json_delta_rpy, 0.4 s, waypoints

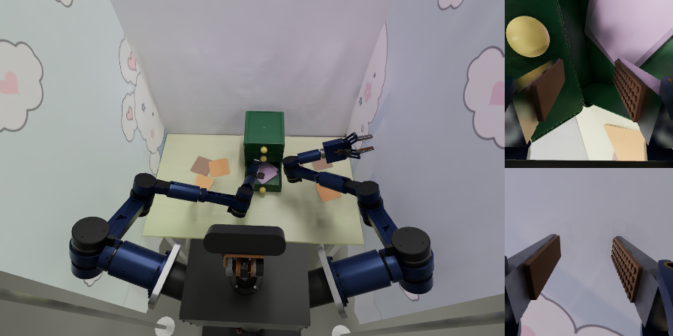R 526 -457 342, 12 -95 27, -45 -30 -84, 46. L 552 1 91, 76 -9 -65, -62 21 -76, 43. Camera -187 -29 1282, 52 3 -85, 4 -100 -1

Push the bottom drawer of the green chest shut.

{"right": {"position": {"x": -0.1, "y": 0.0, "z": 0.0}}, "left": {"position": {"x": -8.6, "y": 1.0, "z": 19.7}, "rotation": {"roll": -0.5, "pitch": -1.8, "yaw": 0.1}, "grip": 0.69}}
